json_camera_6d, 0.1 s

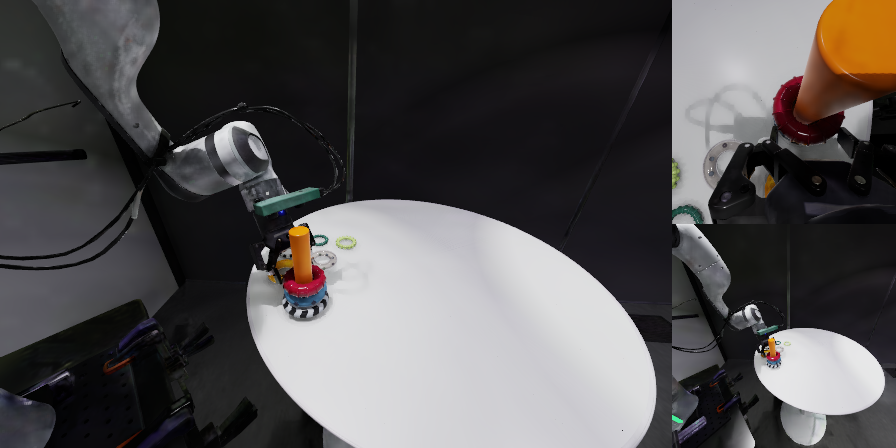R -92 116 550, 36 93 10, -73 34 -60, 82. Camera 428, -2 -88 -48
{"arm": {"position": [-0.092, 0.116, 0.550], "rotation": [0.586, -0.143, -0.797, -0.727, 0.342, -0.596], "gripper": 0.082}}

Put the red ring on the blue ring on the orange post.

{"arm": {"position": [-0.092, 0.115, 0.549], "rotation": [0.586, -0.145, -0.797, -0.726, 0.342, -0.596], "gripper": 0.070}}
